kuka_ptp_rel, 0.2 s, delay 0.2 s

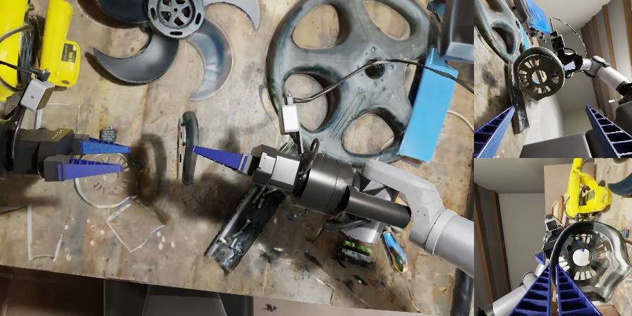R joints -43 -63 83 -94 -30 -45 17, 328 -37 238, 35 94 -4, 0 -5 -100, 9. L joints -26 29 -10 -51 121 95 131, 318 82 208, -2 -100 1, -30 1 95, 103. Camera 297 3 861, 3 -16 -99, -1 -99 16

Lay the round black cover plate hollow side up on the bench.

R: PTP_REL {A1 -1.57, A2 -1.93, A3 0.01, A4 -3.87, A5 -0.28, A6 6.80, A7 0.07}
R: GRIP(0.0)
L: PTP_REL {A1 2.18, A2 3.39, A3 -1.36, A4 -2.05, A5 3.79, A6 0.49, A7 0.52}
L: GRIP(103.4)
